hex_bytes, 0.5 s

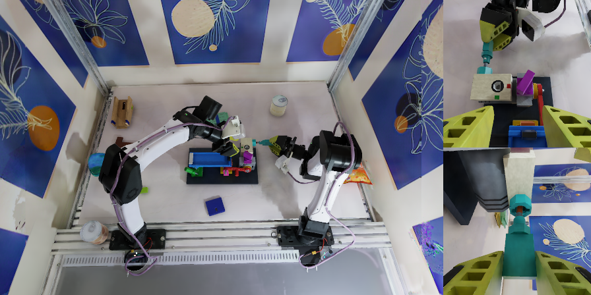R 188 864 529, -91 3 42, -1 -100 5, 26. L 38 770 462, 72 69 0, 0 -1 -100, 44. Camera 949, -2 86 51, 100 2 0

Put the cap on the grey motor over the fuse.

816805833800800800FFF800800800800800800843
